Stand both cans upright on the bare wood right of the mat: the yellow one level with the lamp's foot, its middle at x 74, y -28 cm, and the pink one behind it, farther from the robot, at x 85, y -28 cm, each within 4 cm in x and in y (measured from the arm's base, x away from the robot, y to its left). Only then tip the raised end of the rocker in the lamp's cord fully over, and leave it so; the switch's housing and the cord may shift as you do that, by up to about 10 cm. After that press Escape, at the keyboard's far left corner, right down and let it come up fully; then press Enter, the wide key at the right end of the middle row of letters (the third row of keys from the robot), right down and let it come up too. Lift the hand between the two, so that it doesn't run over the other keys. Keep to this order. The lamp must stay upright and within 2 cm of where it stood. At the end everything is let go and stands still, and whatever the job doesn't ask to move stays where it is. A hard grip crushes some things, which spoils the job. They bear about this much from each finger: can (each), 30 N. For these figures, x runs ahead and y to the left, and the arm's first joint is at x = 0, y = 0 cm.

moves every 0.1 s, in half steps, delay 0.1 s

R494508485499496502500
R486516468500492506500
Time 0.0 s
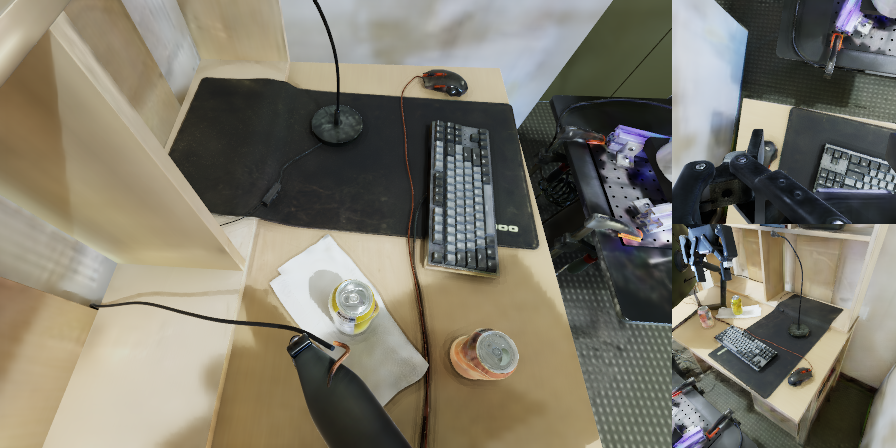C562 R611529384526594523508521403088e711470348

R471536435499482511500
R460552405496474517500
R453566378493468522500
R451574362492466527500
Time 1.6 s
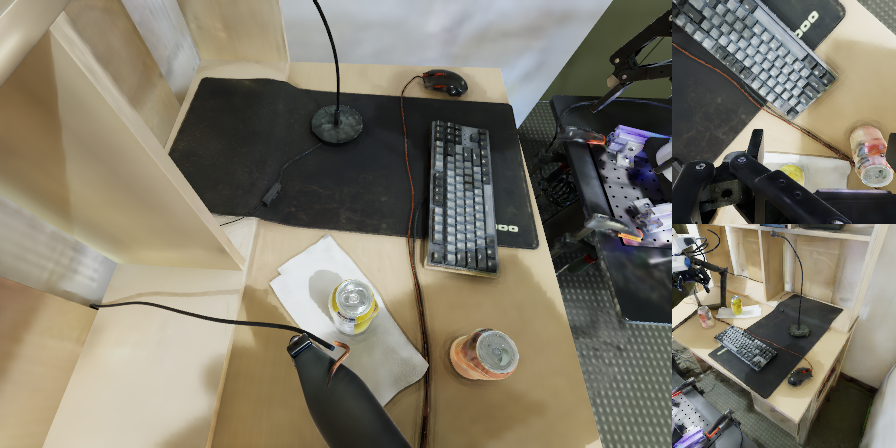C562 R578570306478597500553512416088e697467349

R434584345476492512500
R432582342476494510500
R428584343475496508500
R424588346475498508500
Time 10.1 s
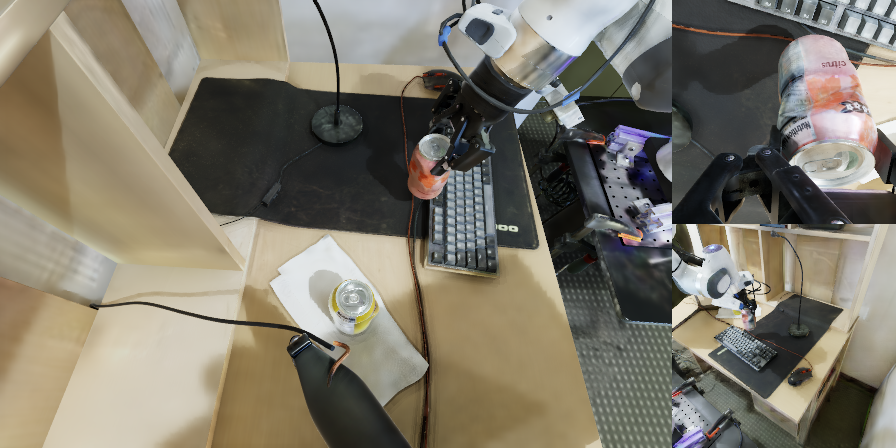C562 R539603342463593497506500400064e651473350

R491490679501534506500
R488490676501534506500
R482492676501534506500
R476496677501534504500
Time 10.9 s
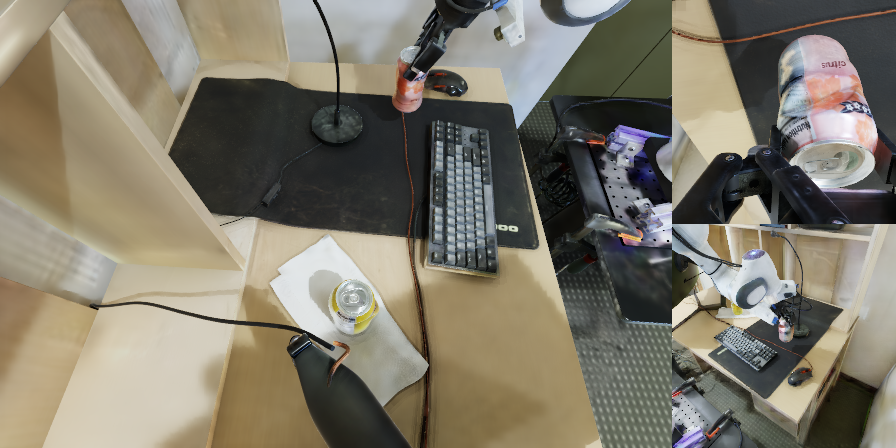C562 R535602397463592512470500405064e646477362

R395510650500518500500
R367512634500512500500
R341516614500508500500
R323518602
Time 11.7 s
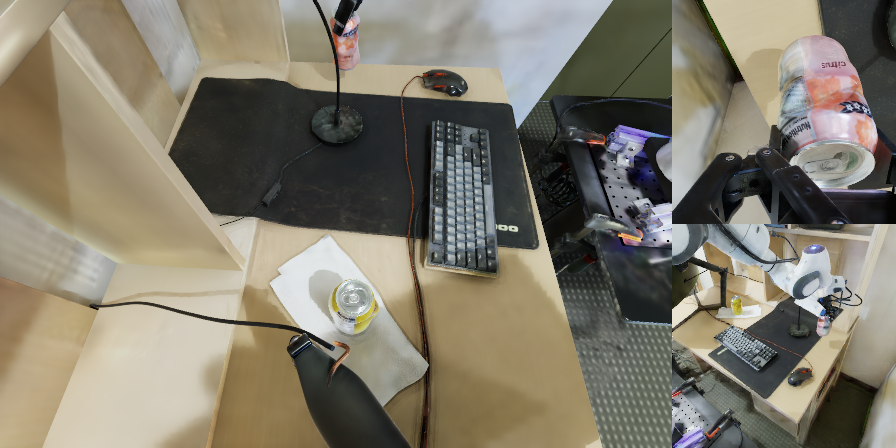C562 R498603429465593513462499408064e622502376

R375544570
R397548557505504505500
R430556540505504505500
R453566528505504503500
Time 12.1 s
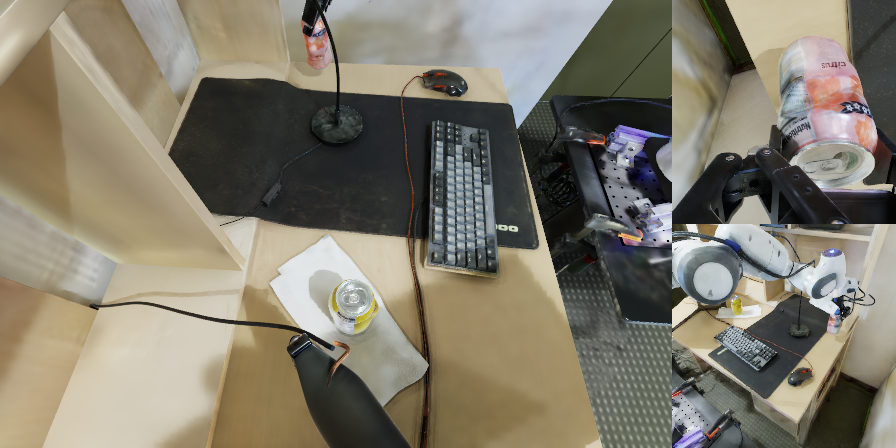C562 R484610436465593513462499407064e613522380

R472562519
R481554515
R487532514
R491512513
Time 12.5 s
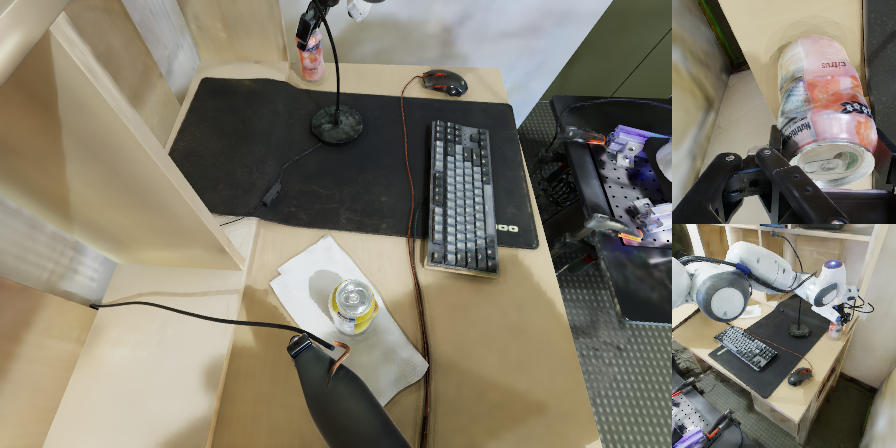C562 R481620437465593513462499407064e611532382

R493500512
R495496512
R497498511
R499502511
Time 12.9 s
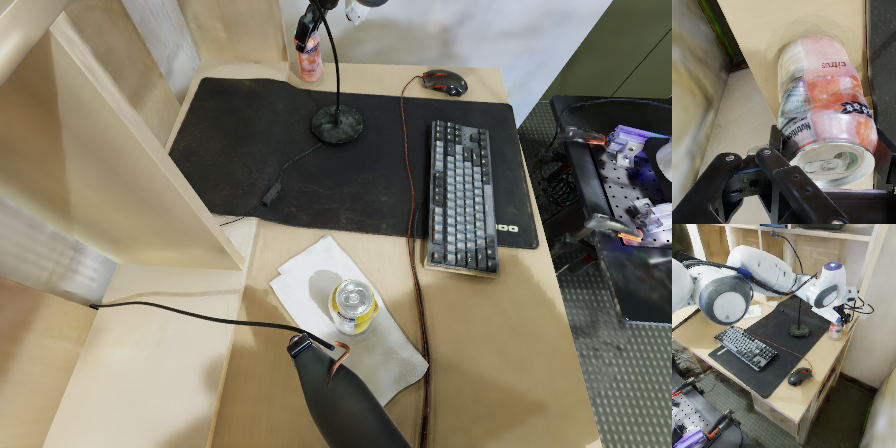C562 R480619438464592514462499408064e610534382

R500504508
R501504506
hold
hold
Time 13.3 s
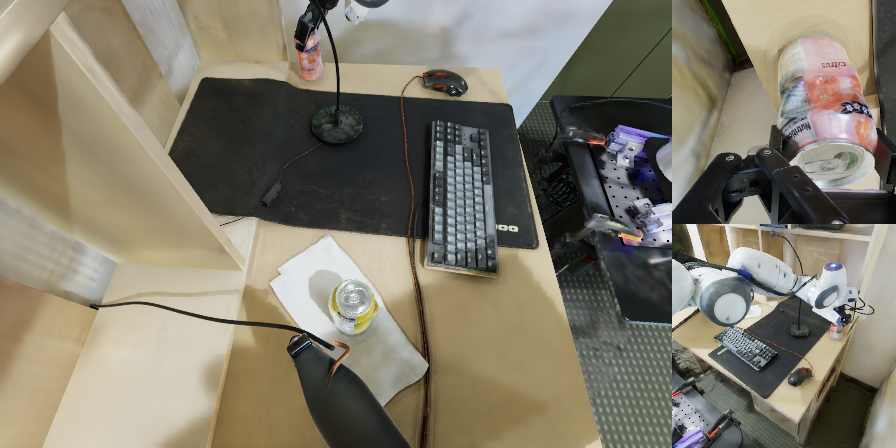C562 R480620439464592515460499408064e610535382

hold
hold
hold
hold
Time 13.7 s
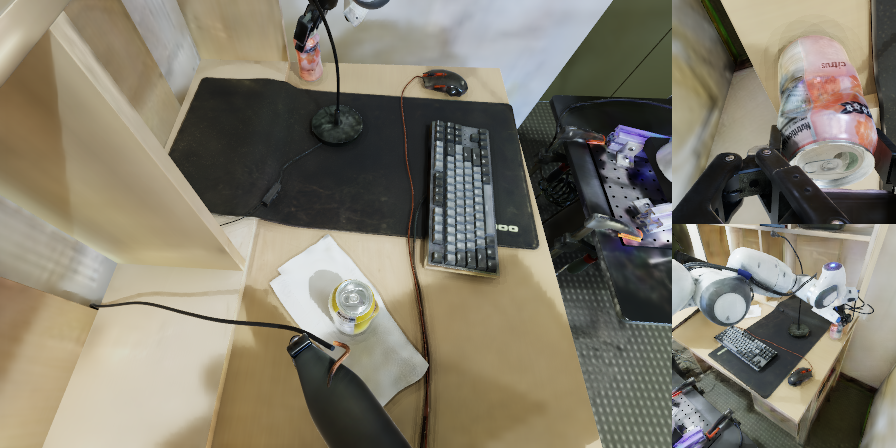C562 R480620439464592515460500408064e610535382

hold
hold
hold
hold
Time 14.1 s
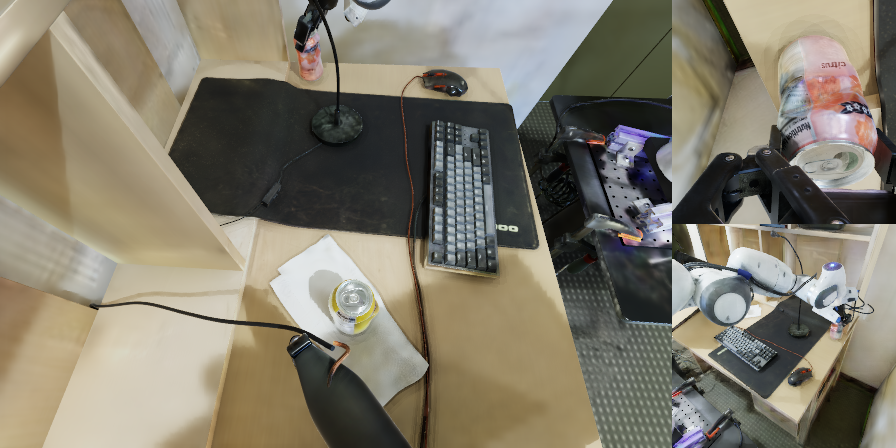C562 R480620439464592516460500408064e610535382

R500498500500500500524
R502498500500500500524
R502498500498500500521
R502498500498500500512
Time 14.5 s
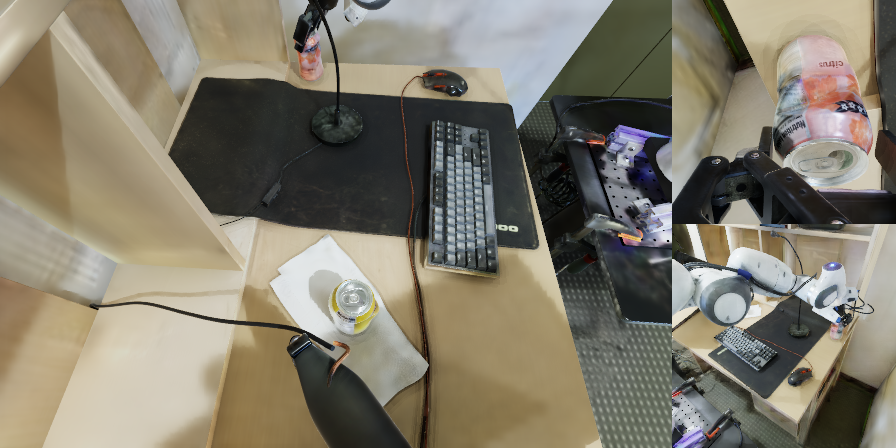C562 R480620439464592516460501408085e610535382

R507480496
R513462493
R526430487
R540406480
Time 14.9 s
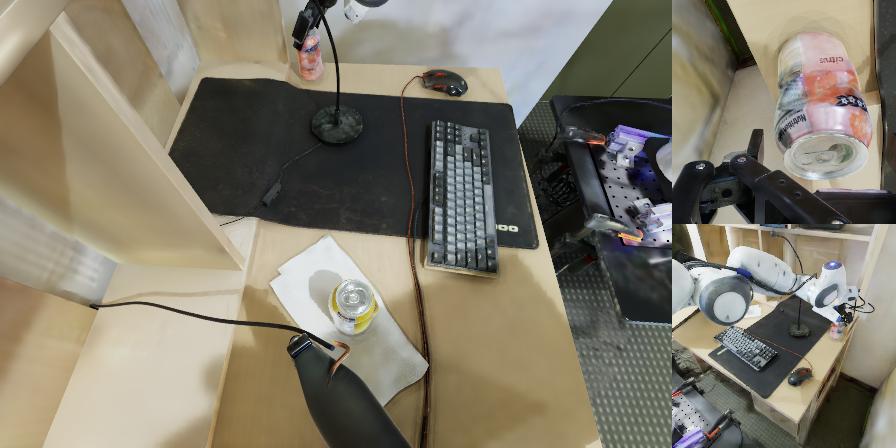C562 R480617439464592516460500408088e611531381

R576408456
R607422434498496499500
R642450407499496496500
R673480385497494495500
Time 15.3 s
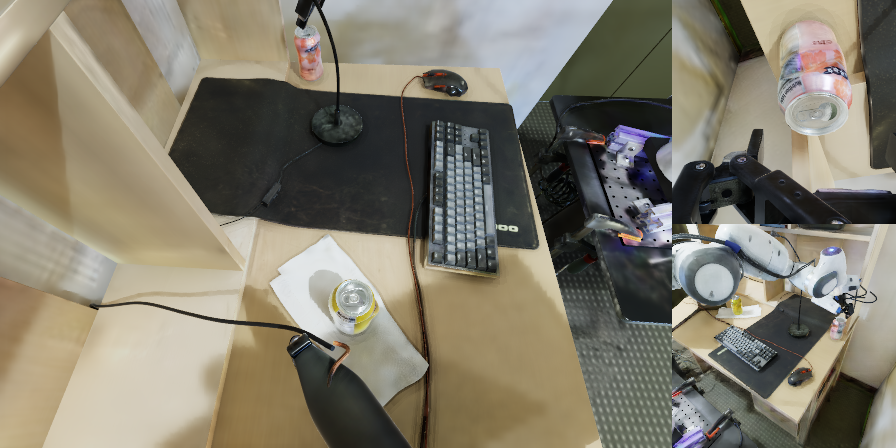C562 R484600437460590518460500408088e616514378

R710518367495492489500
R744562356493492481500
R763598341492490477500
R769612332492488475500
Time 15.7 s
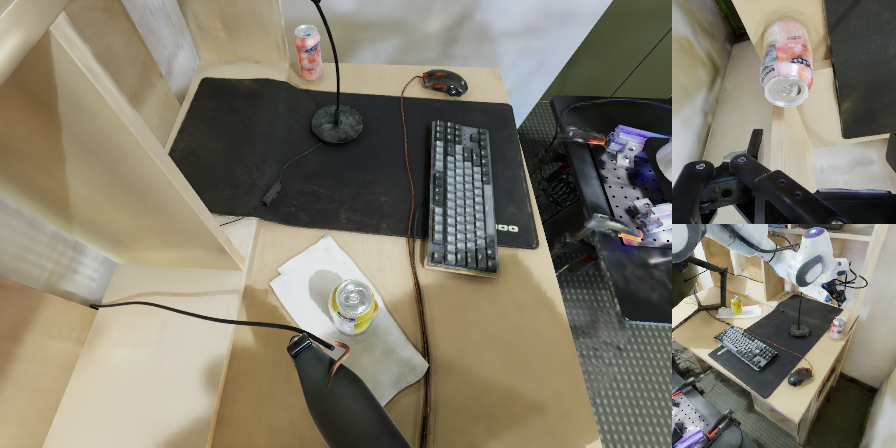C562 R497587424455587518463500407088e628493371

R746608313492482477500
R713584304493478481500
R645538305498472490500
R579492313502470500500
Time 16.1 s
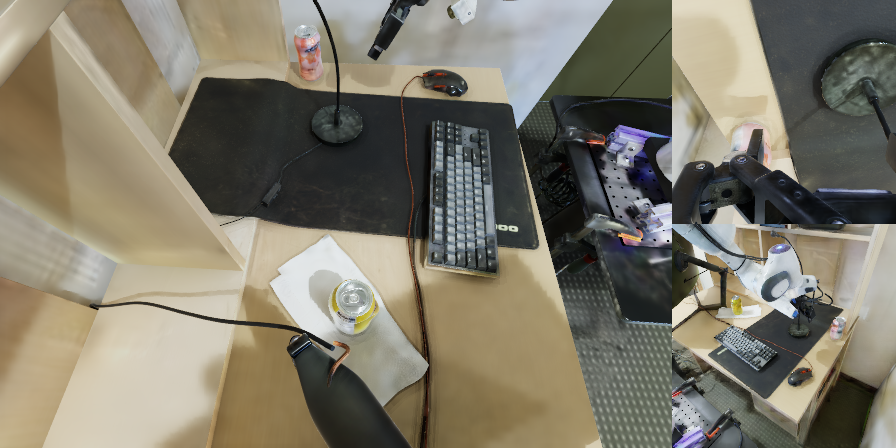C562 R525603397464593510472500404088e639481363

R531468321503468503500
R506466325501468506500
R493470331501470506500
R487476334501470504500
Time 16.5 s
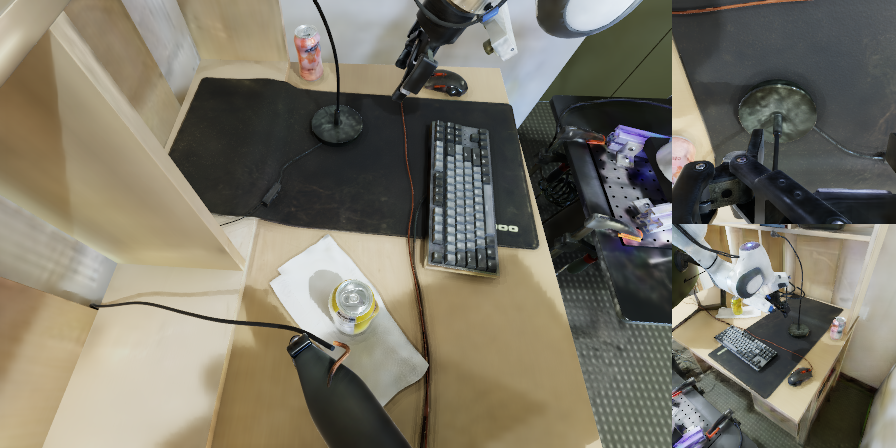C562 R527599368463593504489500401088e645476356

R484480337501470504500
R482482336500470502500
R478480337500470502500
R471480336500470502500
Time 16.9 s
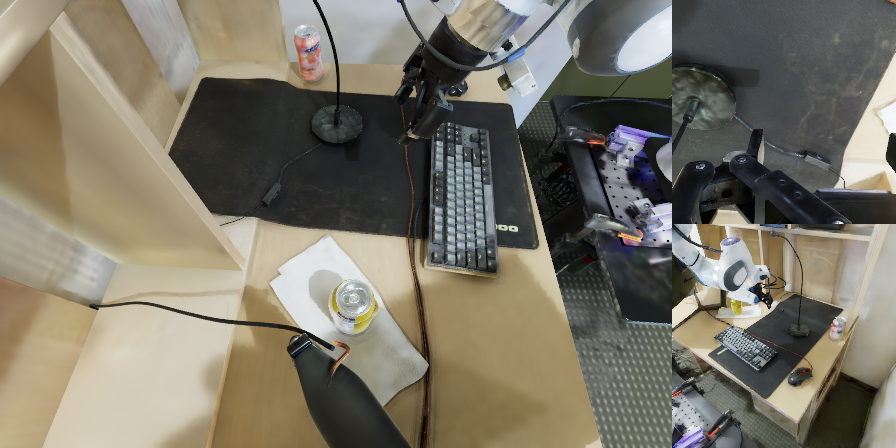C562 R525598342462592498505500400088e645476351

R467482335500470502500
R463488334500472500500
R460492333500472500500
R458494333500474500500
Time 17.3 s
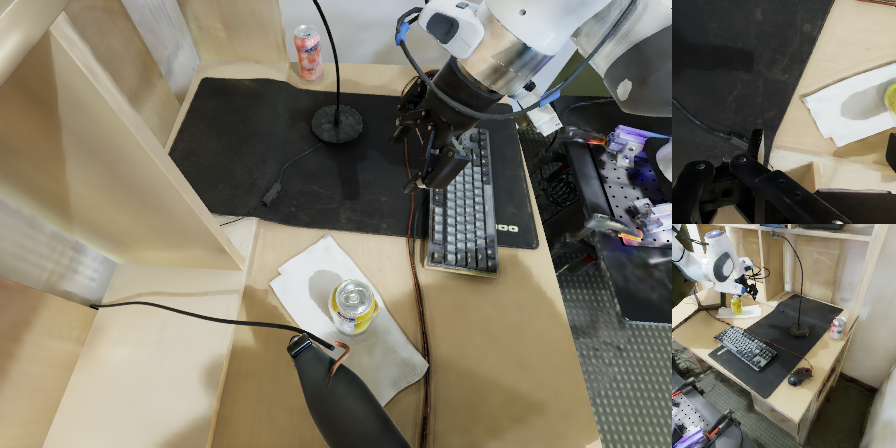C562 R522594316462592492521500402088e643478345

R454502332500474500500
R452508333500476500500
R448528356500480500500
R443544378500484498500
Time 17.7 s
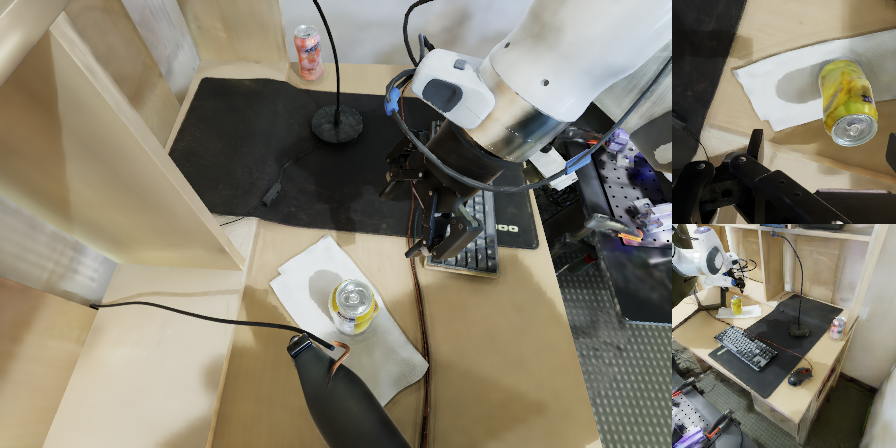C562 R518594291463592487533500406088e637482339

R448554422500490498500
R451554454
R462538479
R473520490
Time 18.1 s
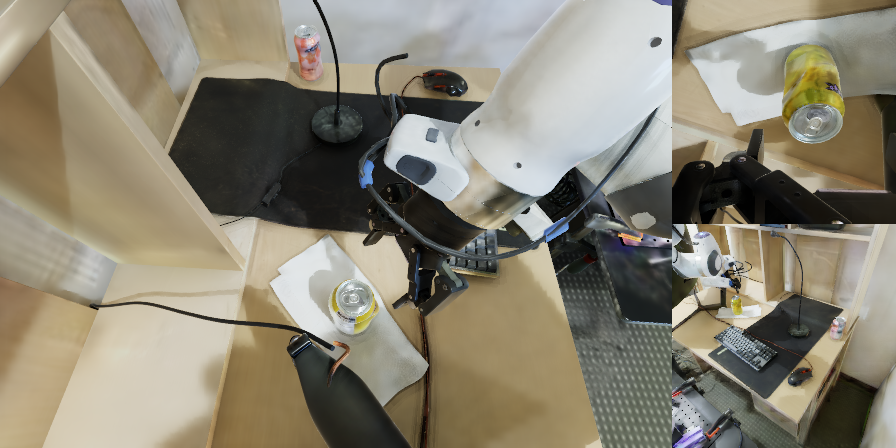C562 R514602282465593486537500407088e631488335

R480504493
R486498493
R488496495
R491498496
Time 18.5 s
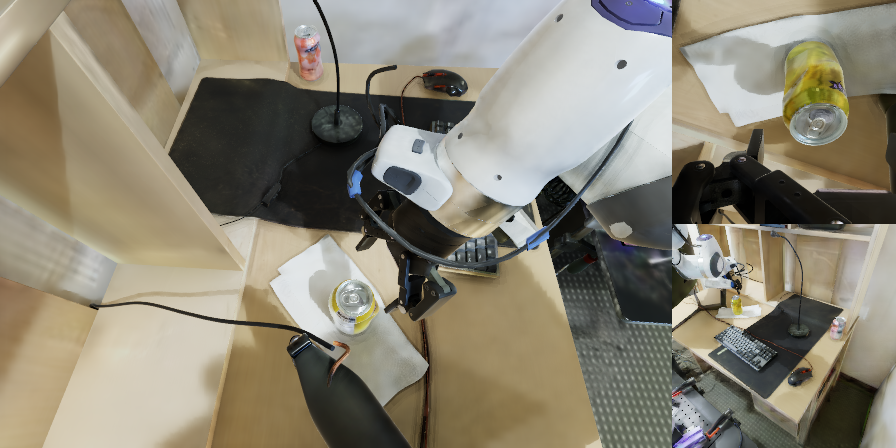C562 R512602281464592485537500407088e629490335

R493500496
R495502497
R498504499
hold
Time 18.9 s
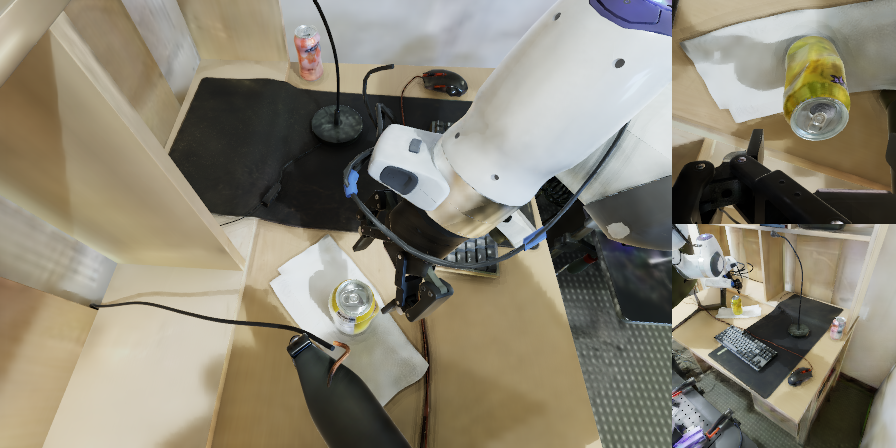C562 R511602281464592485537500407088e628491335

hold
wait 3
R497514497
R494528491
R484548487
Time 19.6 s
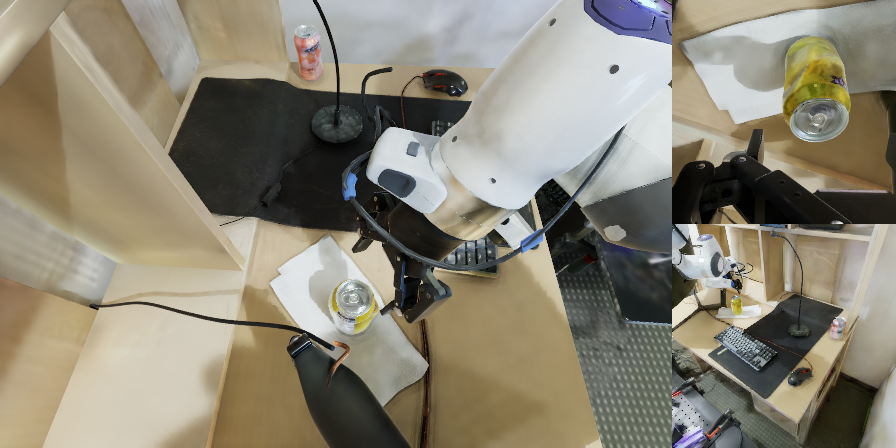C562 R511604281465592486537500407088e627492334

R477562483
R468570481
R463572483
R463560483497500505500
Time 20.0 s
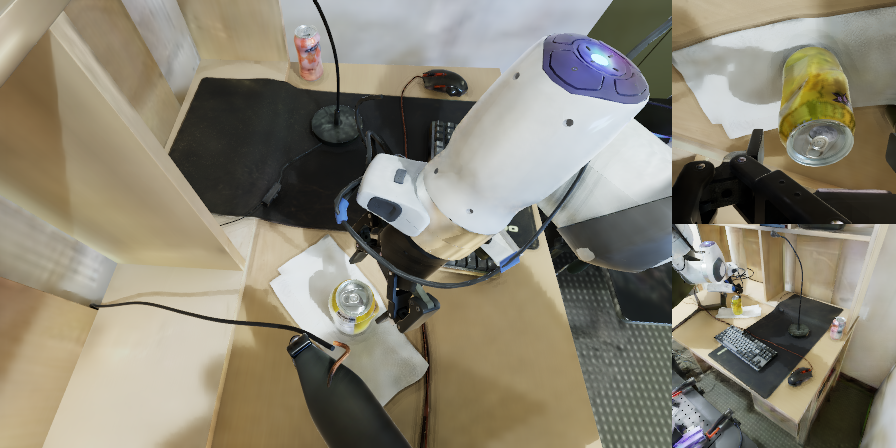C562 R510613279467593487537501407088e623497332

R465546484496500507500
R474526488496500507500
R481510490496500507500
R486500493497500505500
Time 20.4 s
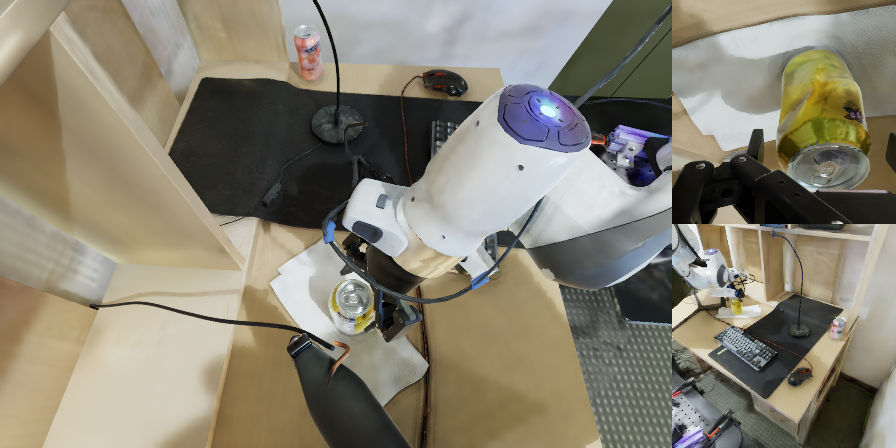C562 R507620278466593487538501407088e620502331

R488496495497500505500
R490496494497500505475
R493498496497500505475
R495498497497500505478
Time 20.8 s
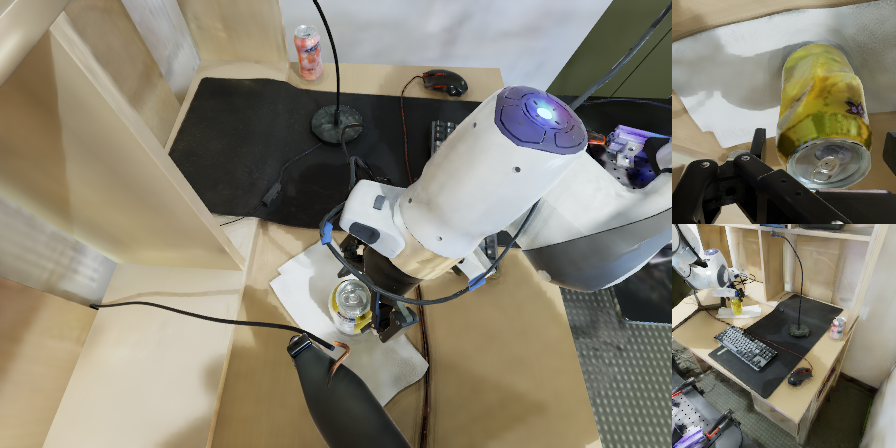C562 R506619278465593486538500407075e619503330

R498500499499500502488
R500500500
R502498500
R502482500
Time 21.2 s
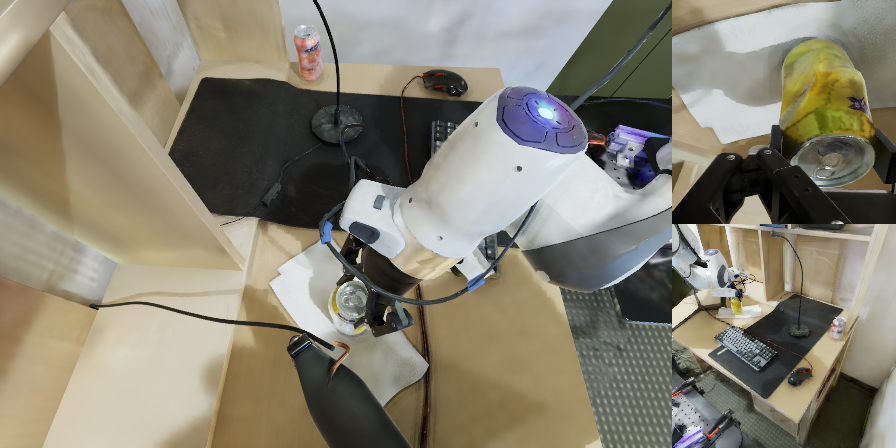C562 R505619277464592486538500407063e619503330

R502466500
R502448501
R504432501
R509428504
R516432504
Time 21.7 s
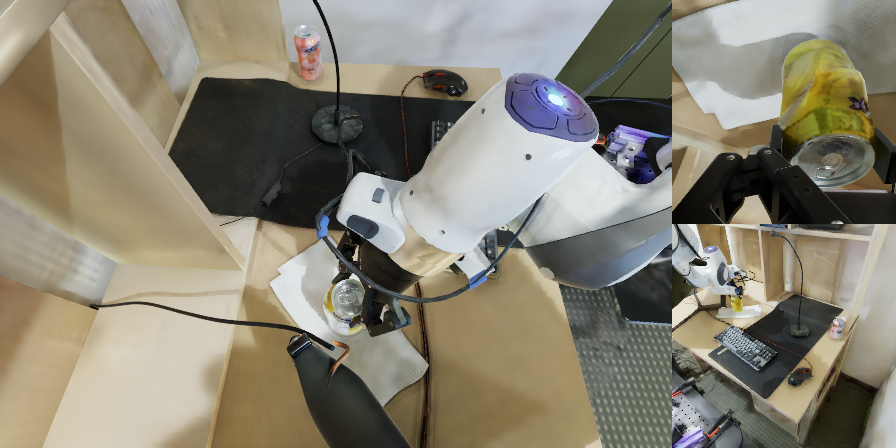C562 R503613277461591485538501407063e620501331

R520452505500500494500
R522470507500500494500
R524484506500500492500
R527490508500500492500
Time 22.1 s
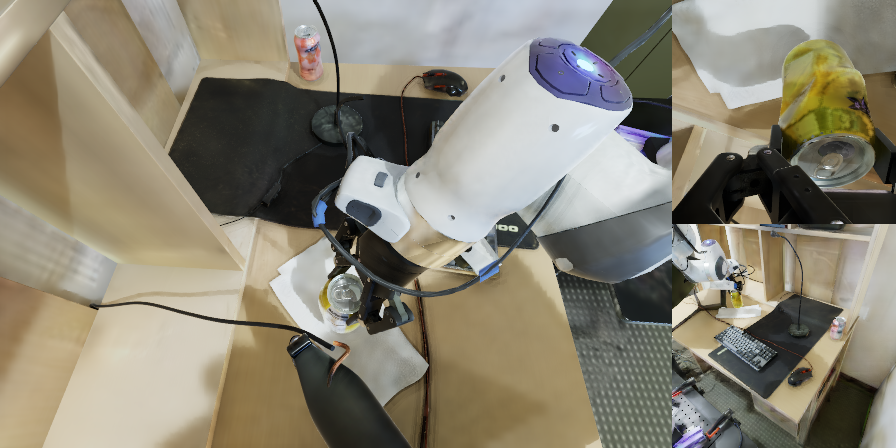C562 R502608276460591485538501407063e622499331

R527492508500500492500
R527490508500500492500
R522490507500500492500
R518488506
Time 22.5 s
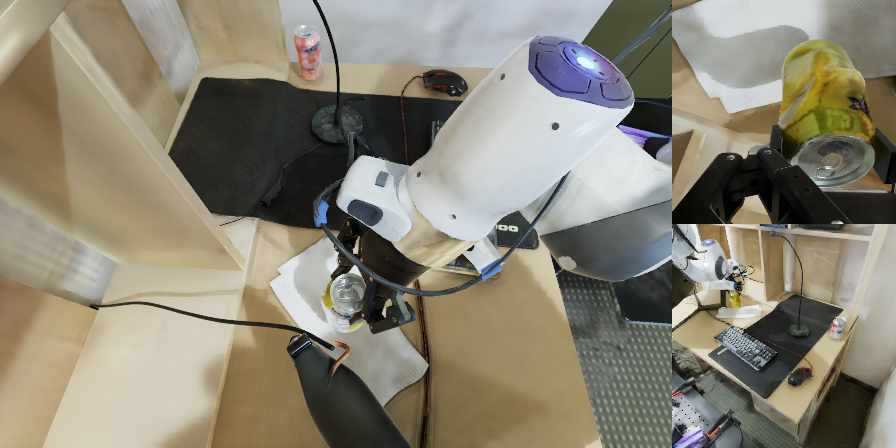C562 R504608277463592486537501407063e622498332

R511492503
R506498500
hold
R498504499
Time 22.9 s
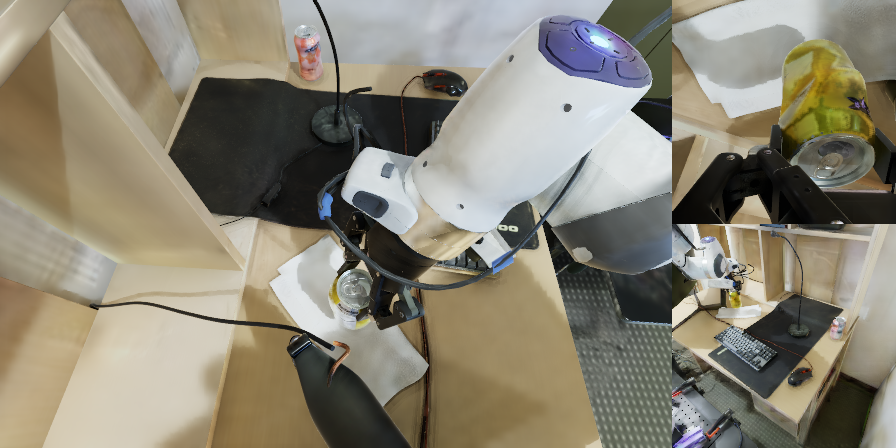C562 R506606277464592485537500407063e623496333

R496504499
R494502500
R494502500
R494502500
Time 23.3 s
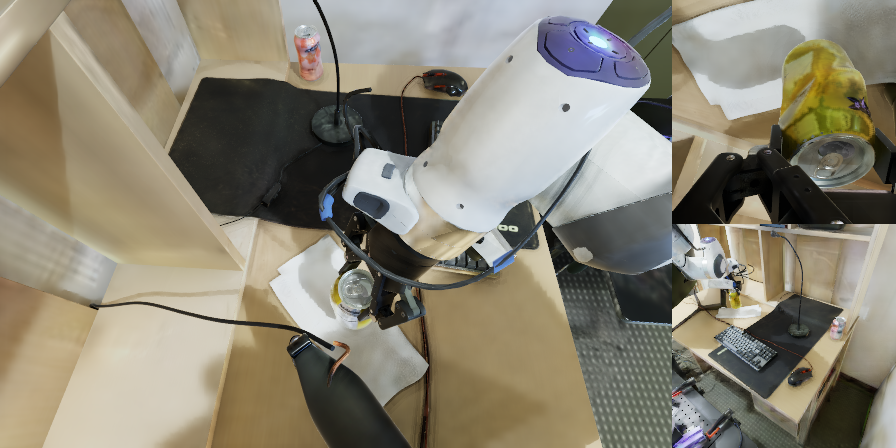C562 R506606278465592485538500407063e623496333

R495502497
R495502497
R495502497
R495502497
R495502497
R495502497
R495502497
R495502497
R495502497
R498500515
R502500534500504502500
R512500571500510502500
R522500604500514502500
R537496641500518502500
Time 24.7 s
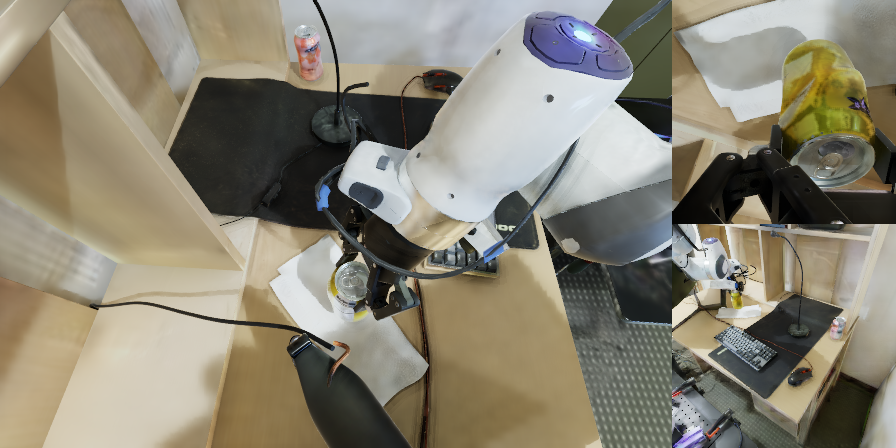C562 R505608284464592487535500406063e624496335

R550490665500522502500
R559484677500524500500
R566482679500524500500
R569480677500524500500
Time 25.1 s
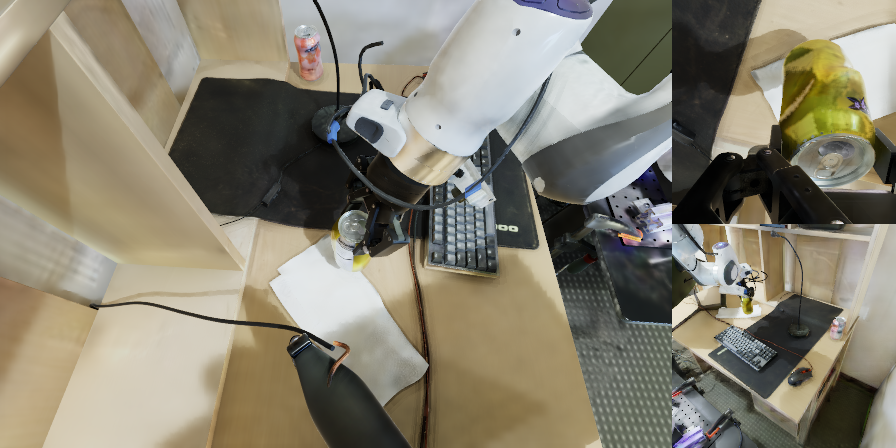C562 R507609309463592491523500403063e626491342

R570482672500526502500
R571484670500526502500
R570484666500528502500
R568484664500528502500
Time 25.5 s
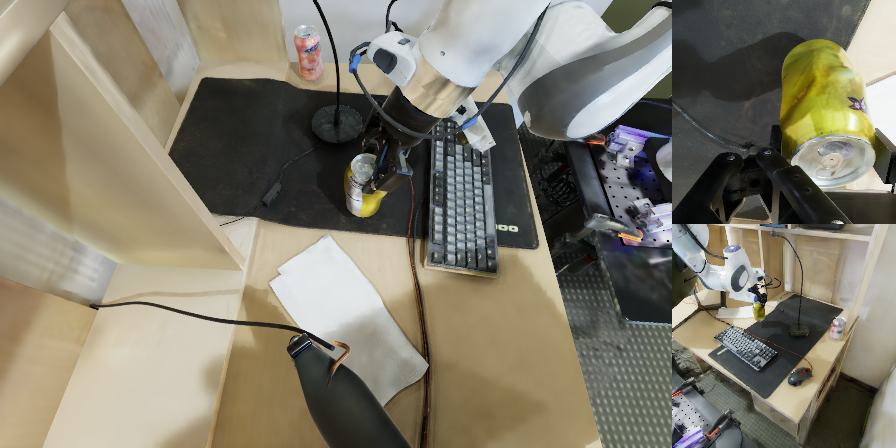C562 R513609336462592496509500400063e631486350

R566484665500528502500
R564484663500528502500
R562484664500528502500
R559484662500530502500
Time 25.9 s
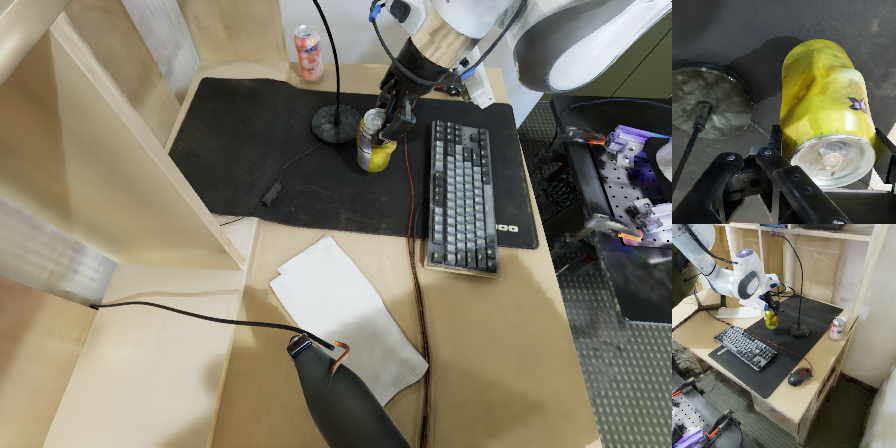C562 R519609363462593503493500400063e635483356

R557486661500530502500
R544486660500530502500
R530486660500528502500
R500488657501526504500
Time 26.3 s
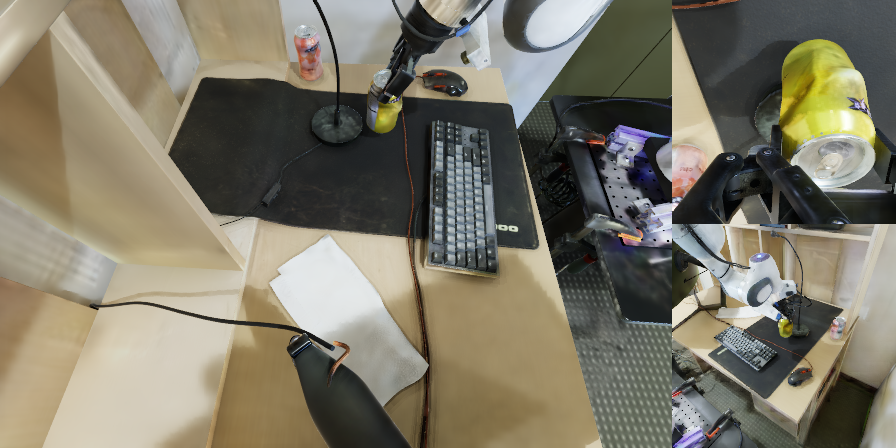C562 R525608389463593509477500403063e637482363

R472488653500524502500
R443496650500522500500
R423504647498520499500
R414510643498516499500
